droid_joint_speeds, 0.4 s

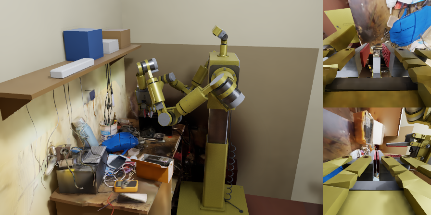R joints -63 93 -144 102 47 -57 67, 432 116 272, 8 91 -41, 4 41 91, 1. L joints -137 -97 115 -105 -50 130 -148, 436 182 292, -4 -40 -92, 100 -9 0, 28. Camera 126 1768 928, 13 -93 -34, -99 -14 0

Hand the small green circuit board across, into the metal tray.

[0.05, 0.04, 0.00, -0.14, 0.01, -0.15, 0.27, 1.00, 0.00, 0.01, -0.01, 0.00, -0.01, 0.00, 0.01, 0.64]
